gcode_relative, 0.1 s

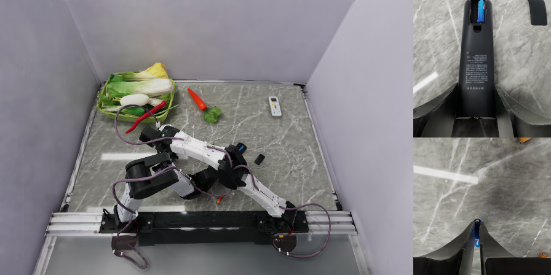R 260 161 45, 35 9 -93, 20 -98 -2, 9. L 240 -88 18, 73 -59 -34, -63 -78 0, 47. Camera -181 20 953, 52 -3 -85, -1 -100 2

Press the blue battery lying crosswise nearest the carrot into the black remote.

T1 G91 G1 X8.0 Y-9.8 Z6.7 A-0.1 B-0.6 C-1.8 S0.0
T2 G91 G1 X0.0 Y0.0 Z0.0 A0.0 B0.0 C0.0 S1.8
